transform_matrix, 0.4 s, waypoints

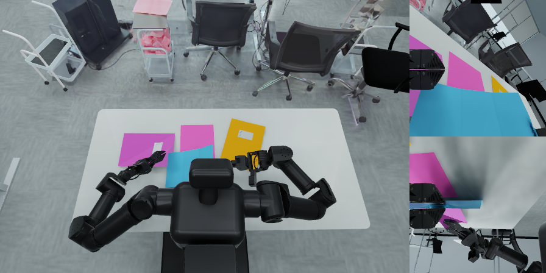R 251 -46 143, 1 90 -44, -1 44 90, 9. L 347 250 88, 70 -63 -34, -69 -47 -55, 1. Camera -187 22 1353, 45 -1 -89, 1 -100 1
right matrix: -1.000 -0.012 0.014 0.251 0.007 0.440 0.898 -0.046 -0.017 0.898 -0.440 0.143; gripper: 0.009
left matrix: -0.186 -0.689 0.701 0.347 -0.616 -0.475 -0.629 0.250 0.766 -0.548 -0.336 0.088; gripper: 0.001

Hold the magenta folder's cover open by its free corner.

right matrix: -1.000 0.000 0.009 0.250 0.008 0.560 0.829 -0.075 -0.005 0.829 -0.560 0.067; gripper: 0.000
left matrix: -0.357 -0.525 0.773 0.330 -0.724 -0.368 -0.584 0.237 0.591 -0.768 -0.249 0.060; gripper: 0.000
